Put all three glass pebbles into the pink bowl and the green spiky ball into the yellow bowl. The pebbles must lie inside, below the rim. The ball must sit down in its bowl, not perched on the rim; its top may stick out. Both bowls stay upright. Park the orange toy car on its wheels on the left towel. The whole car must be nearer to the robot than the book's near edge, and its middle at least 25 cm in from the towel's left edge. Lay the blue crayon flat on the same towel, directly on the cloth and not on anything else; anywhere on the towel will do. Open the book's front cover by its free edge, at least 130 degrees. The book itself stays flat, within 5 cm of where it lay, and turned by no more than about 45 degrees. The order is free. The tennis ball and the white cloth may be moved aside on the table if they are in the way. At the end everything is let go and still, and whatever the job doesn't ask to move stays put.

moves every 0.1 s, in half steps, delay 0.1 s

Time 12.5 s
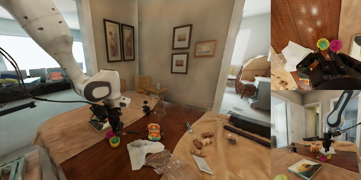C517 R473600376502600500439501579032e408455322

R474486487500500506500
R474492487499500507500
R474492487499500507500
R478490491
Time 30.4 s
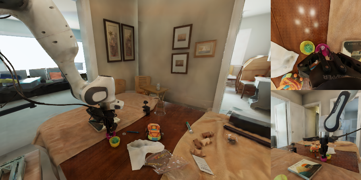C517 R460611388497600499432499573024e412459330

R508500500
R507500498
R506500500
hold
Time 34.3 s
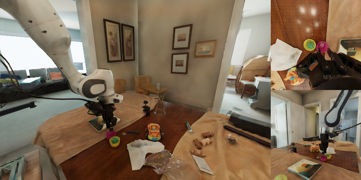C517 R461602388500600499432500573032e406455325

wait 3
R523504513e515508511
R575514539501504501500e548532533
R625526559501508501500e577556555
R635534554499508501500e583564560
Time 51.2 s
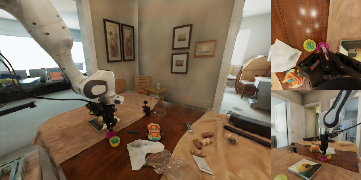C517 R461603387498600498431500572018e407456327

R506498508504502496490
R507500510504502496490
R506500508
R503500506
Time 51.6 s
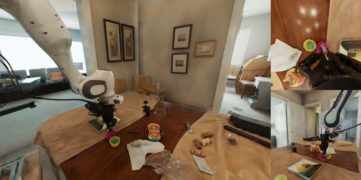C517 R461603387499600499431500572018e406456326

hold
hold
hold
hold
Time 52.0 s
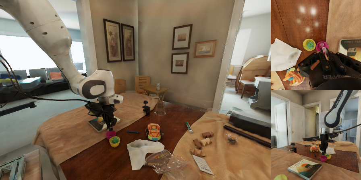C517 R461603388500600500432500573018e406456327

hold
hold
R501526501
R503548503
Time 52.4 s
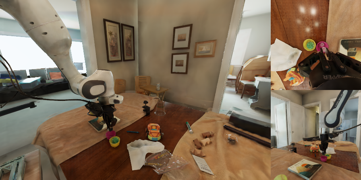C517 R461603388500600500432500573018e407456327

R503552503
R504550504
R504542504
R507526507500500500514
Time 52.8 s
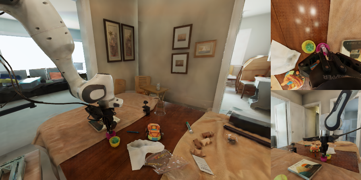C517 R460609387500600500432500573018e409458329

R507516507500500500505
R509510508500498500505
R507508507
R507508507
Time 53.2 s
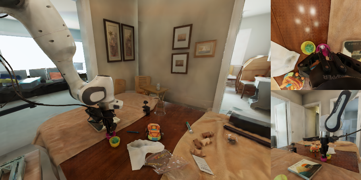C517 R460610387500600500432500574022e410458330

R507508507
R507508507
R507508507
R504506504
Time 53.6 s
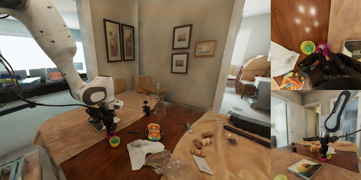C517 R461611388500600500432500574022e410459331

R504504501
hold
R501478499
R500456497
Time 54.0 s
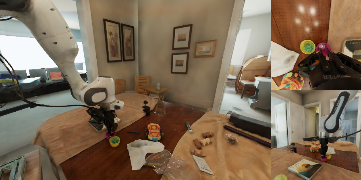C517 R462611389500600500432500573022e411459331

R497442494500500500540
R491432489499500501540
R488442486497500503540
R485458484497500503540
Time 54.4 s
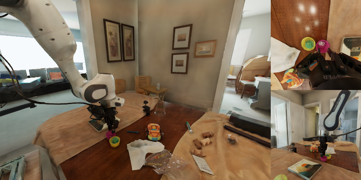C517 R463607390501600501432500573039e409458330

R482474484497500503540
R482484484497500503535
R481488482496500504525
R481488482496500504516
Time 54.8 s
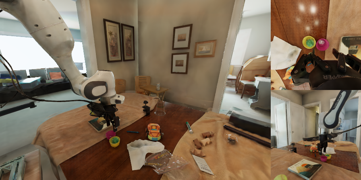C517 R463604390501600501432500573081e407456328

R484488485497500503507
R488488489
R493490493
R497496497
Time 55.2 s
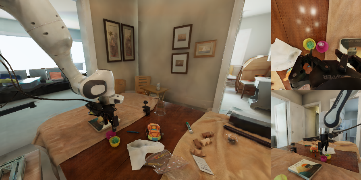C517 R461603388500600499432500573088e406456327

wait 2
R503504503
R502504504
R502504504
R502504504
R502504504
R502504504
R502504504
R502504504
R502504504
R502502504
R503502503
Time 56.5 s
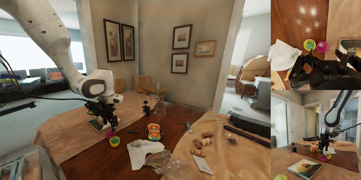C517 R461602387499600499432500573088e405455326

R504500504
R504500504
R503500503
hold
hold
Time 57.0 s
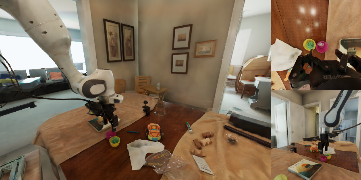C517 R461602388499600499432500573088e406455326

hold
R506498503500498500500e501500501
R523496508500492500500e510504504
R547494517500484500500e522512509
R577492522500474500500e537520515
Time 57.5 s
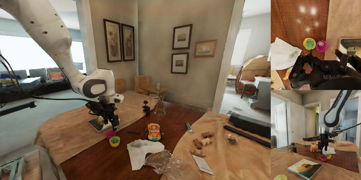C517 R463602389500600500430500572088e407456327

R606490527499466501500e552530521
R629488529497458503500e565538524
R647488530497452503500e575548528
R658490526497448503500e582556526
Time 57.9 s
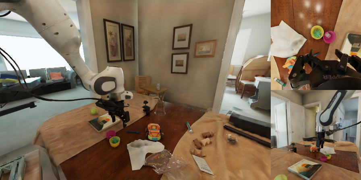C517 R477599392501600501419500558088e412459329

R664492520497446503500e586562525
R665492513497446503500e587566521
R660494504497446503500e586568516
R650494497499450501500e583568511
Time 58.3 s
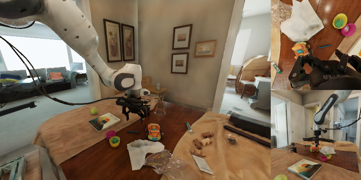C517 R501596393501600500406500534088e423466331

R636496492499454501500e572566507
R617496488499460501500e564560505
R592496489497468503500e551550504
R564498496499478501500e537538504
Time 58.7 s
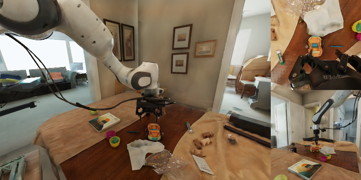C517 R521595391500600501401500512088e432474331

R537500501497486500500e523526505
R517500505497492500500
R504500504
hold
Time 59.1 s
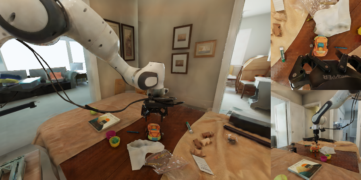C517 R527595391500600501400500505088e436477332

R503498497
R501498496
R504498496
R504500496
